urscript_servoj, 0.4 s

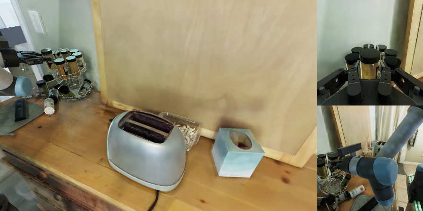R joints -150 -74 126 -218 -137 13, 495 234 240, 94 -30 -18, -31 -95 -3, 40. Camera 35 -561 526, 75 34 -57, 44 -90 5
servoj([-2.6161, -1.2885, 2.2068, -3.8000, -2.3915, 0.2250])
rq_move(135)

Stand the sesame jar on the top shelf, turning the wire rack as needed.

servoj([-2.6151, -1.2581, 2.2074, -3.8308, -2.3935, 0.2260])
rq_move(255)
